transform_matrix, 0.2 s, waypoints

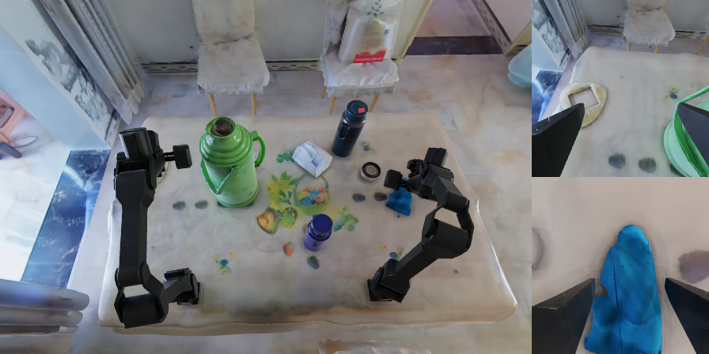R 341 -459 38, 32 -11 -94, -35 -94 -1, 63. L 352 354 286, 75 13 -65, 14 -99 -3, 86. Camera -105 45 976, 47 1 -88, -1 -100 -1
right matrix: 0.882 -0.347 0.320 0.341 -0.329 -0.938 -0.110 -0.459 0.338 -0.009 -0.941 0.038; gripper: 0.063
left matrix: 0.647 0.144 0.749 0.352 0.070 -0.989 0.130 0.354 0.760 -0.031 -0.650 0.286; gripper: 0.086

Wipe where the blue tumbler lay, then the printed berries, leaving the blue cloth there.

right matrix: 0.882 -0.346 0.320 0.342 -0.329 -0.938 -0.109 -0.459 0.338 -0.009 -0.941 0.054; gripper: 0.086
left matrix: 0.647 0.146 0.749 0.352 0.071 -0.989 0.131 0.354 0.759 -0.032 -0.650 0.286
